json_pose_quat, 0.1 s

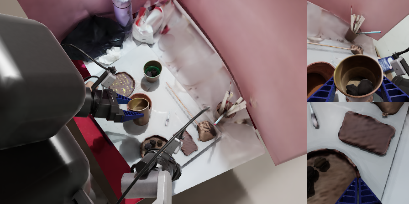R 279 -145 33, 47 19 -86, 37 -93 0, 4. L 275 20 181, 78 -50 -38, -22 -79 58, 63. Camera 124 -250 1208, 19 24 -95, 81 -58 1
{"right": {"position": [0.279, -0.145, 0.033], "rotation": [0.051, -0.948, -0.183, -0.256], "gripper": 0.004}, "left": {"position": [0.275, 0.020, 0.181], "rotation": [0.325, 0.828, 0.045, 0.454], "gripper": 0.063}}

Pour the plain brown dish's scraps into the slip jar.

{"right": {"position": [0.278, -0.146, 0.031], "rotation": [0.050, -0.948, -0.184, -0.254], "gripper": 0.000}, "left": {"position": [0.257, -0.009, 0.153], "rotation": [0.379, 0.820, 0.055, 0.425], "gripper": 0.060}}
